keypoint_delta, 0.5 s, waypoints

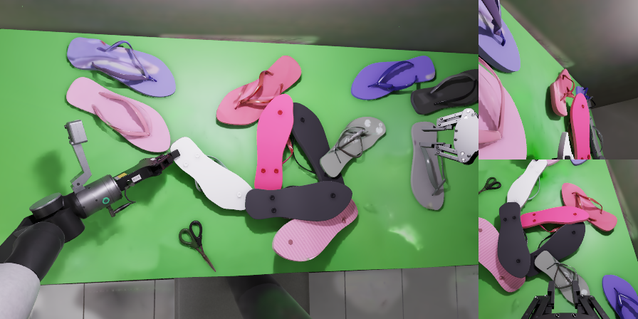R 426 560 82, -57 82 10, 17 1 98, 21. L -25 792 65, 83 26 49, 38 -91 -15, 8. Camera 848, 15 99 7, 99 -15 0

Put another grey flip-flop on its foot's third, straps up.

R500500500500500496501500504 L485464539496507504502491501
